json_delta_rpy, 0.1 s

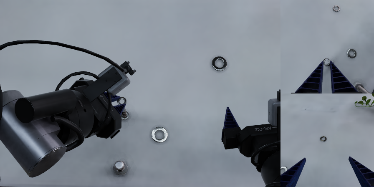R 346 -215 126, 81 14 -57, 15 -99 -2, 103. L 361 54 90, 41 -48 -77, -77 -63 -1, 18. Camera 144 6 893, 28 1 -96, 3 -100 0

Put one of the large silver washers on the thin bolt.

{"left": {"position": {"x": -2.7, "y": -0.5, "z": -1.0}, "grip": 0.00}}
